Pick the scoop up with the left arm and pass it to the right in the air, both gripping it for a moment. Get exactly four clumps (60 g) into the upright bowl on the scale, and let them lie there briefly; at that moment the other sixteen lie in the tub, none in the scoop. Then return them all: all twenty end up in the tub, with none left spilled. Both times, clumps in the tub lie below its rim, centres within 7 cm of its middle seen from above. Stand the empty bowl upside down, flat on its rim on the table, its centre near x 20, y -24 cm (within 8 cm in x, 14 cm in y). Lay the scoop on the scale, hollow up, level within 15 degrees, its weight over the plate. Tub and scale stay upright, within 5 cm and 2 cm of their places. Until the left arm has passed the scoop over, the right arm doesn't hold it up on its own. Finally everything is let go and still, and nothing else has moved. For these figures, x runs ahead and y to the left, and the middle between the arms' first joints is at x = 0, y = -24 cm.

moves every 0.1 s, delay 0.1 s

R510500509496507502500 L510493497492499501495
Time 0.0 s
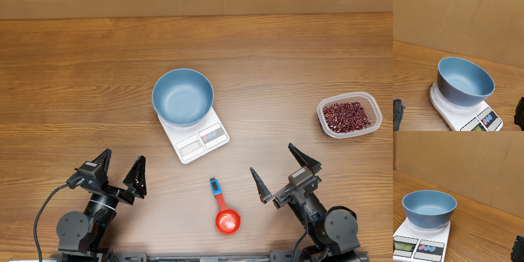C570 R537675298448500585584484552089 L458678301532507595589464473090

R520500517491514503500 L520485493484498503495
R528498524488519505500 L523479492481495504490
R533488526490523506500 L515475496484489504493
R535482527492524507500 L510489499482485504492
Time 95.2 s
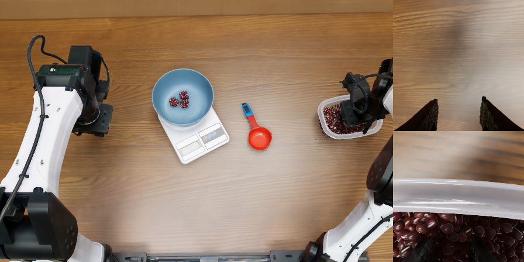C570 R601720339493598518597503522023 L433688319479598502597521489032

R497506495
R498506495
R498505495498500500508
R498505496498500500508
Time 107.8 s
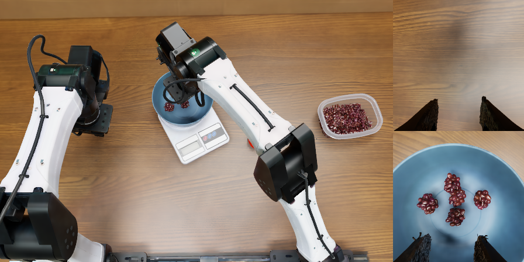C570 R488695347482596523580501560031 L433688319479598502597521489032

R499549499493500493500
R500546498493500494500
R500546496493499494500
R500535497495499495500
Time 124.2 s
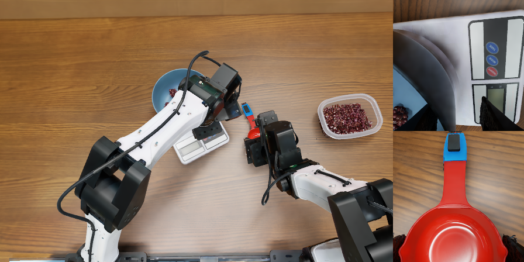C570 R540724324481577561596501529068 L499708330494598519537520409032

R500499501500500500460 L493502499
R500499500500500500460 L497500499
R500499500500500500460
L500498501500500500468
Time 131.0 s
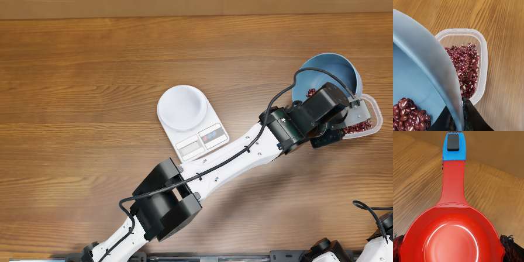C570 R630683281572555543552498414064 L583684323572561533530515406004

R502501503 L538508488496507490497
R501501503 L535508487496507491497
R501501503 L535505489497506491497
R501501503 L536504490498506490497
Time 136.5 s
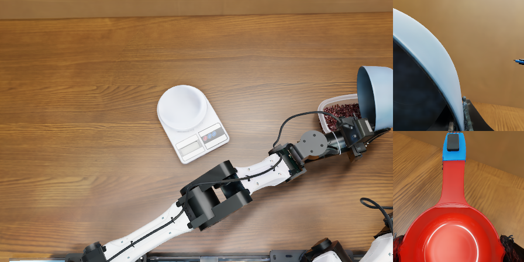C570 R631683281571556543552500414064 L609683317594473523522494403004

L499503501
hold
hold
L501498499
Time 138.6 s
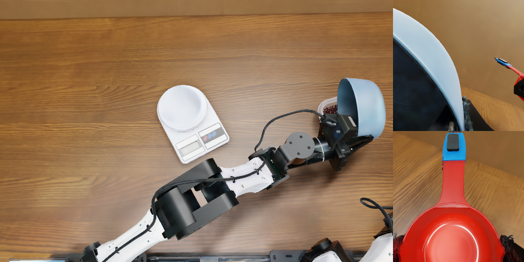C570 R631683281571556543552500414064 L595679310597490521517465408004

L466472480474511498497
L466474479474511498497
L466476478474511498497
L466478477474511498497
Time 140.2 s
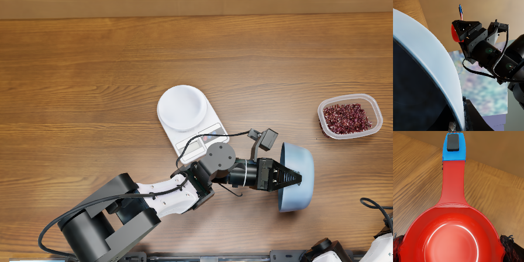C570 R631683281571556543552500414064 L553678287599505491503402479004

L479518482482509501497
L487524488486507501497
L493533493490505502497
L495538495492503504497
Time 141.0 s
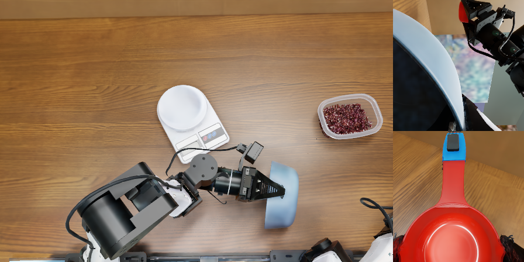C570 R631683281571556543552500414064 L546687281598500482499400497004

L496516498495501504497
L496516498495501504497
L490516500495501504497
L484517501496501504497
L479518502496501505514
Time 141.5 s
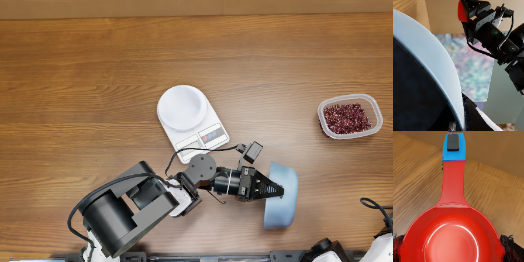C570 R631683281571556543552500414064 L545687281598499481498400497004

L477520503496500506505
L476519503496500506505
L478518500497501506500
L477521497497501506507
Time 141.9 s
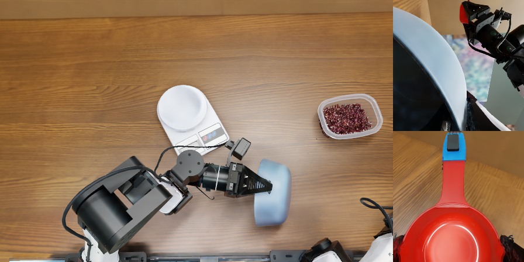C570 R631683281571556543552500414064 L538688284598499482499400497012

L478521496497502506500
L485518494497502506500
L486517493497503505504
L487516493498503505500
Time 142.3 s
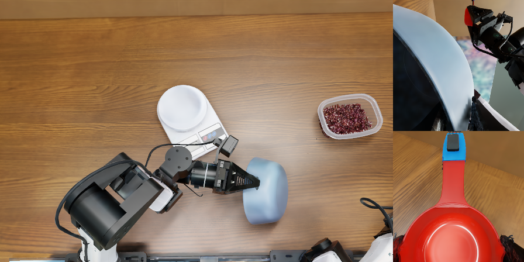C570 R631683281571556543552500414064 L532690286599502483501400497019

L487515492498503505500
L491513493498502505500
L493503495501502502505
L493500497
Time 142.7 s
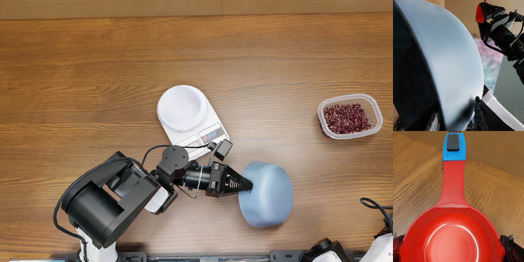C570 R631683281571556543552500414064 L529696285598507482507400502024

L491496498503502501500
L492489501505502499500
L493486501507502498500
L496485500507502497500
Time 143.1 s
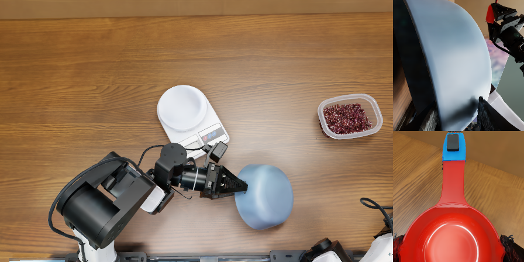C570 R631683281571556543552500414064 L526699285598511481513401506028

L499485500507501496500
L500485500507501496500
L500485500507501496500
L501485500507501496500
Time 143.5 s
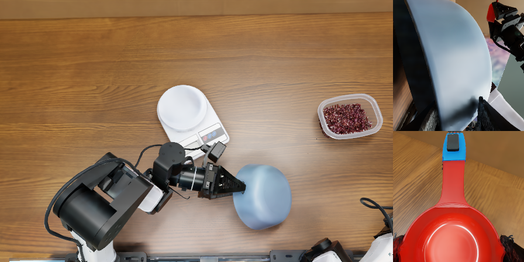C570 R631683281571556543552500414064 L525699285597512481513401506028

L501487500506501497500
L501491501504501498500
L501495501
L501498501
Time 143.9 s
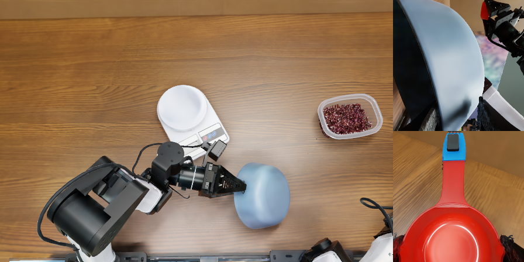C570 R631683281571556543552500414064 L525696284598510481510401500028

hold
L501498502
L501498502
L501498502
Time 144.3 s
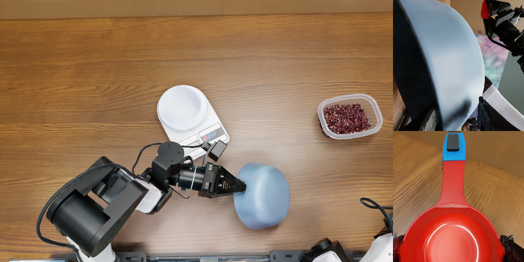C570 R631683281571556543552500414064 L525696284597510480510401500028

L501498502
L501498502
L501498501
hold
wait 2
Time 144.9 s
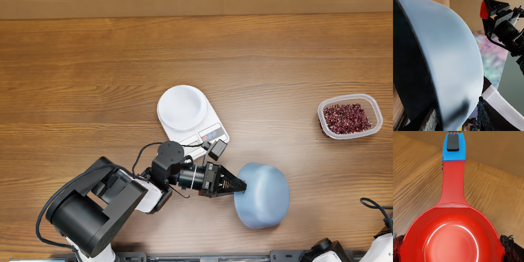C570 R631683281571556543552500414064 L525695285598510480510400500028

hold
L497506501501499507529
L494511501502499515529
L489511504509499517540
L488510510517500516528
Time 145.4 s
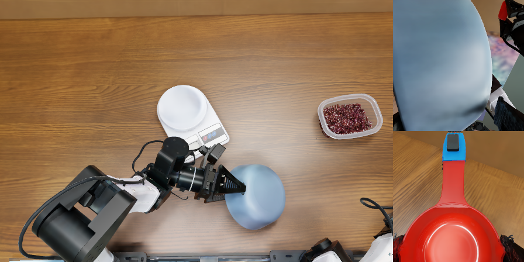C570 R631683281571556543552500414064 L523699283595523478525404510063

L489516512519501512515
L492522511517501509500
L493527509513501508500
L492532506509501509500
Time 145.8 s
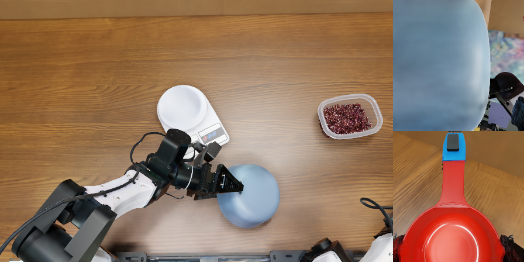C570 R631683281571556543552500414064 L519703284590538480538408499085

L491536505506500510500
L491537504504500511500
L488530504503500509500
L484522505502500506500
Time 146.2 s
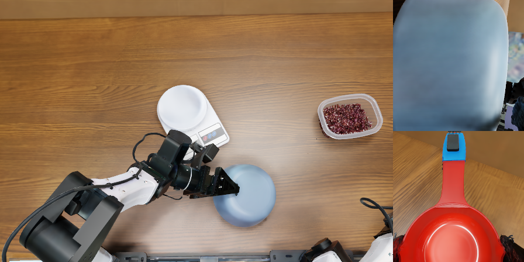C570 R631683281571556543552500414064 L517711285587547482546412493085

L481512505502500504500
L481505504
L487488502
L494471503503502498500
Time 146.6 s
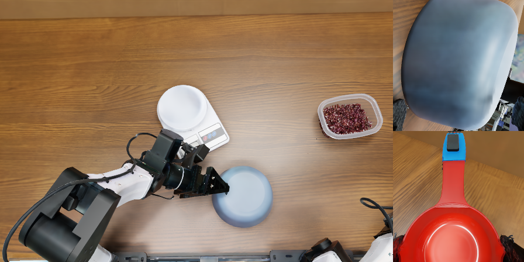C570 R631683281571556543552500414064 L510715286583552483552415496085

L499459504505502497500
L499457503504502497500
L500473501502502498500
L501488502502501498500
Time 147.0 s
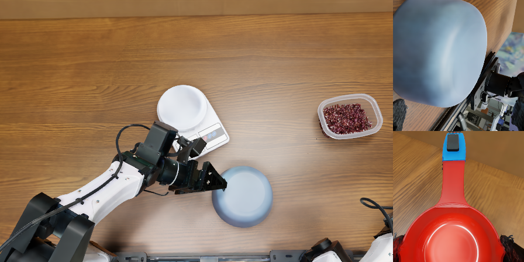C570 R631683281571556543552500414064 L509702287584552483552415493085

hold
L500503498
L500502498
L500503498
L500503498
L500502498
L499503498
L499503499
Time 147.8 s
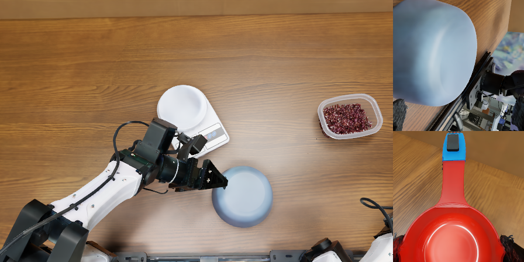C570 R631683281571556543552500414064 L509700288584551484550414491085

L499503499
L499503499
L499503499
R486502505500498501490 L490503499499496500500
R472505509499495501490 L480503500499493500500
R464506511499494501490 L475502499499491500500
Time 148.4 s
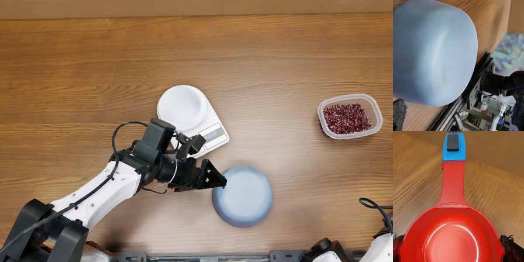C570 R629683283570556545554500416064 L507701288585551485550414493085

R463511508498496502490 L475496500501490500500
R462517506497497503490 L474496499501490500500
R465518505496498503490 L474497498500490500500
R466516504497499502490 L474499498500490500500
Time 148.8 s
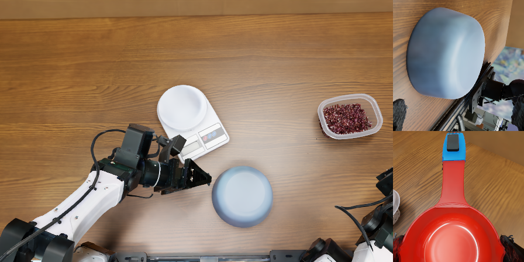C570 R615683289563557552564499423064 L498701289586551496551414499085

R466516504497500502490 L474499498500490500500
R468516502497501502490 L475498497500491500500
R470515502497501501490 L475498498501491500500
R470514502497502501490 L474499498501491500500
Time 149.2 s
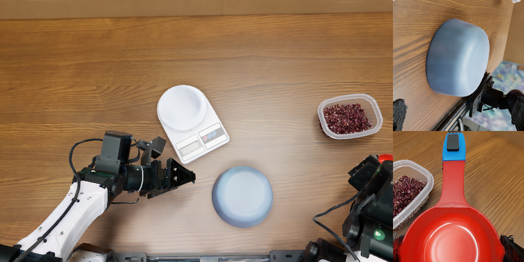C570 R601685294556559558572499430064 L489701290586551506551414507085

R472513502497502500490 L475499498501491500500
R473512503498502500490 L476499498502491500500
R472508505499502499490 L475499498502491500500
R473506506500502499490 L476499497502492500500
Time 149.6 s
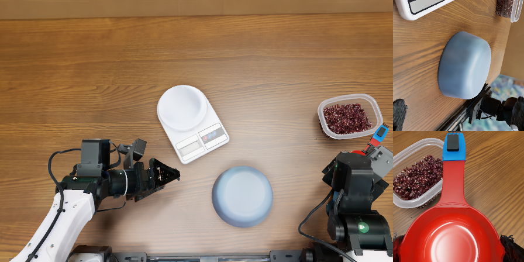C570 R588690297550563559578497437064 L480701291584551517550414514085

R473502509501502499490 L476499498502492500500
R472498511503502500490 L476499498503492500500
R472497512504501500490 L477499498503492501500
R471498512503501500490 L477499498503492501500
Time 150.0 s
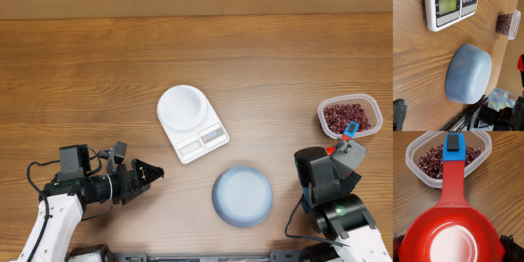C570 R575693300545566560582495443064 L471701292581552527547414521085

R469499512503500500490 L476499498503492501500
R470498513503499500490 L477499499503492501500
R469499513503499501490 L476498500504492501500
R467499515503498501490 L475498501503492501500
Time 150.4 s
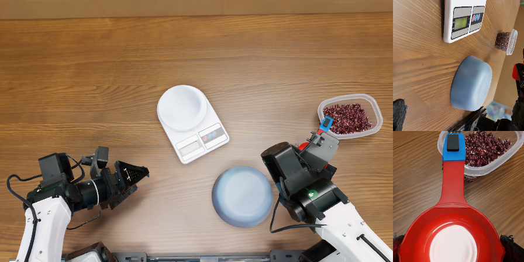C570 R563696304541569560585494448064 L462701292577552537545415526085

R467499515503497501490 L476498502503493501500
R466500515502497500490 L475496504504493502500
R465500515502496500490 L472494506505492503500
R465500515502496500490 L472494506505492503500
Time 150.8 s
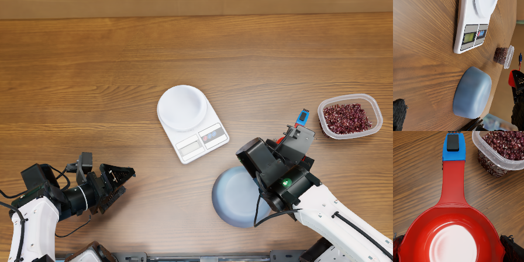C570 R551698309536570562589495454064 L454702291572552546541414532085

R465501514502496500490 L482495505504496502500
R463502515501495500490 L491495504503499502500
R464503514501495501490 L497494503502501502500
R463503514500494501490 L498494503
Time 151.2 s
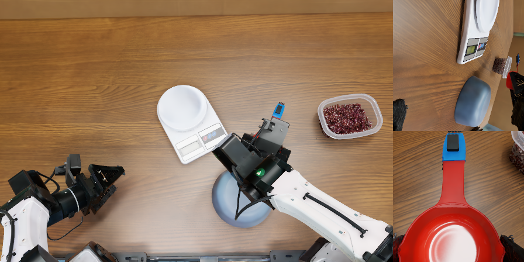C570 R538699314531571564592496460064 L449702292569551551540414533085

R461504513500494501490 L497494503
R462505513499493501490 L497495503
R461506513499493500490 L498496503
R461506513498492500490 L499498501
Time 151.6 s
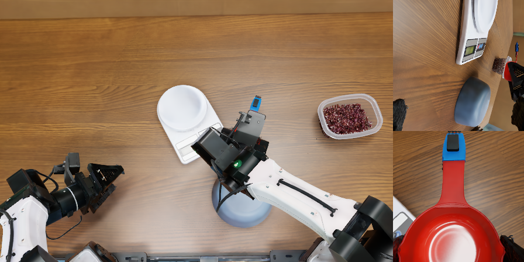C570 R526701319525572565594498467064 L448701292569551551540414532085

R461506512498492500490
R461507512498492499490
R459507512498491499490
R460508512498491499490
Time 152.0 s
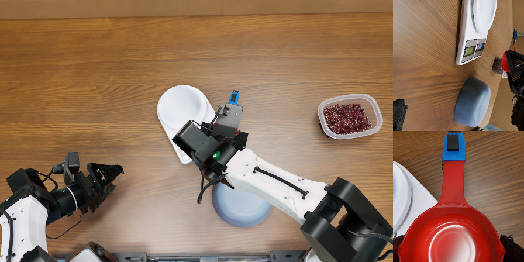C570 R513703323518574565597499474064 L448701293569551551541414531085

R461508511498491499490
R460508512498491499490
R460508511498491499490
R460510511498491499490
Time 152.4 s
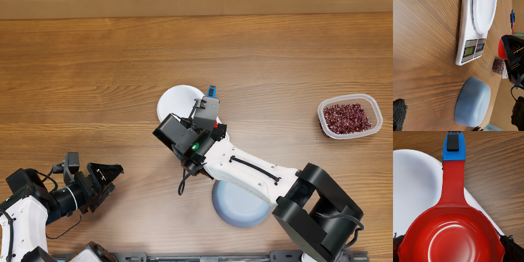C570 R500705328512575565598500482064 L448700293569551551541414531085

R459511511498491499490
R464511509498492499490
R476516504499494499490
R487521501499496498490
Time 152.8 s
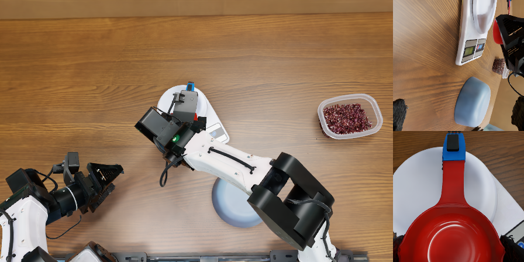C570 R489708332506576564599501489064 L448700293569551551541414531085

R495518499499497497490
R499514498499498497490
R500508498499498498490
R501507497499499497490
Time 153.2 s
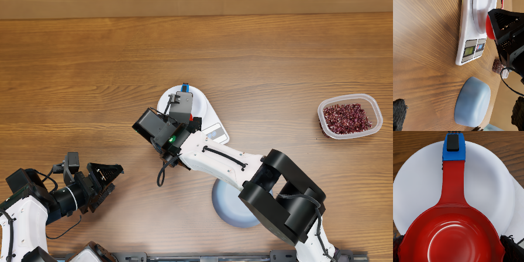C570 R485711333503576564600503492064 L448700293569551551541414531085

R502507497499499497490
R502507497500499497490
R502507497500499497525
R502506497500499497525
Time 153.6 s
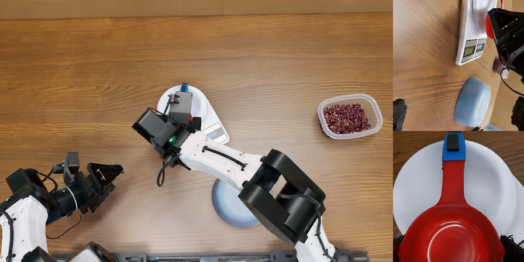C570 R485711333503577564600503492064 L448700293569551551541414531085

R503505498500500497521
R504504499
R504503500
R503502499
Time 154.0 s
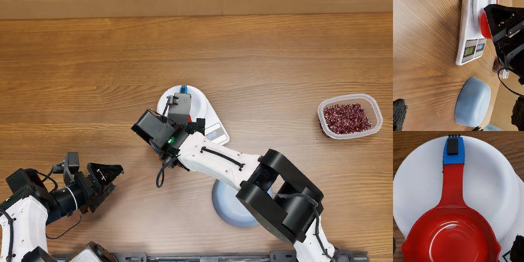C570 R485713333504577564600501493088 L448700293569552551541414531085

R502486497
R502471495
R498461497
R490443499505501509500
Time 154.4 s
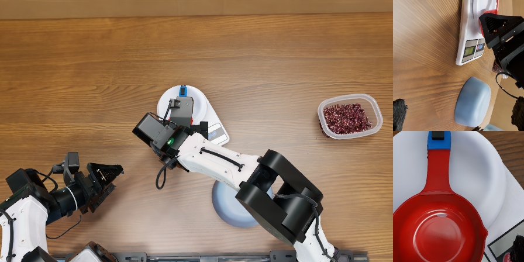C570 R488714330510579561600493494088 L448700293569552551541414531085

R487432499508501513500
R487429498509501514500
R489442501508501513500
R491451500507502513500
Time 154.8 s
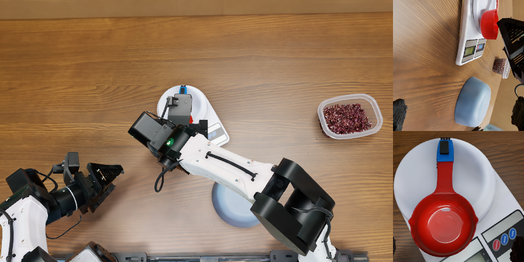C570 R487704328507578562600495495088 L448700293569552551541414531085

R494458497506502512500
R494458495507502512500
R496460495506502511500
R498466495505502510500
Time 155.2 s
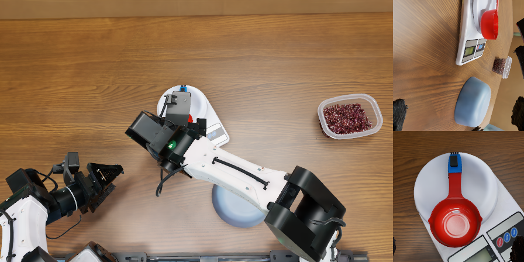C570 R485696326501575566600503495088 L448700293569552551541414531085

R500472496504502509500
R500474495504502508500
R500473496504502508500
R499471496505502509500
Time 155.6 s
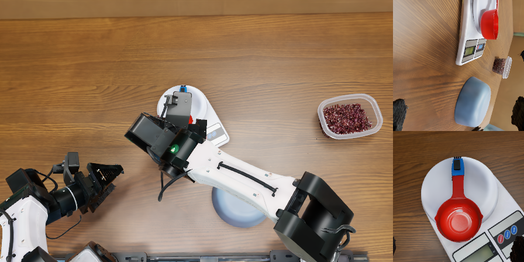C570 R485692325499574567600506495088 L448700293569552551541414531085

R500473497504501508500
R500476499504501507500
R500479500503501507500
R500481500503502506500
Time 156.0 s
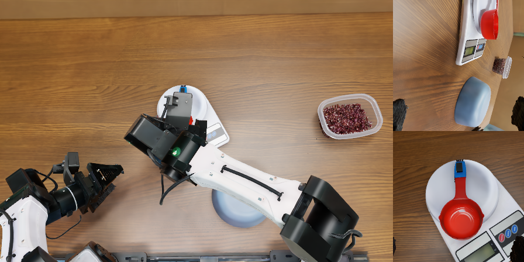C570 R485690324498573569600508495088 L448700293569552551541414531085

R501480500503502506500
R500480500503501506500
R500482500502501505500
R500490500501501503500
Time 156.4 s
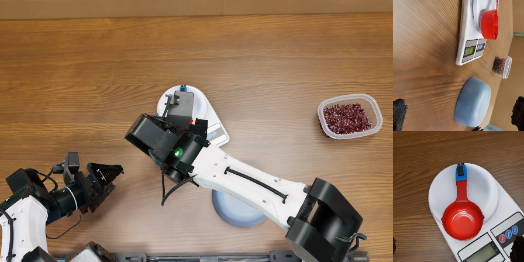C570 R485687324496571570599511494088 L448700293569552551541414531085

R500498500
hold
hold
hold
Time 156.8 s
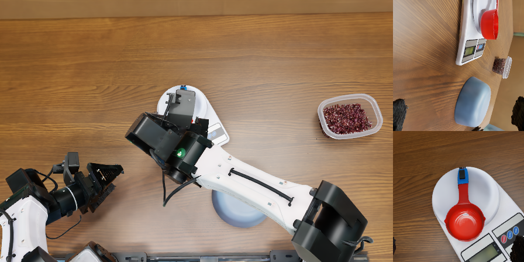C570 R485685324495571571599514494088 L448700293569552551541414531085

hold
hold
hold
hold
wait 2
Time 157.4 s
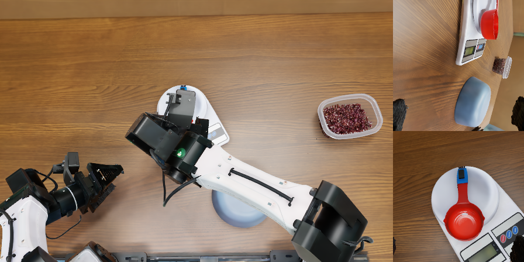C570 R485685324495571570599513493088 L448700293569552551541414531085

hold
hold
hold
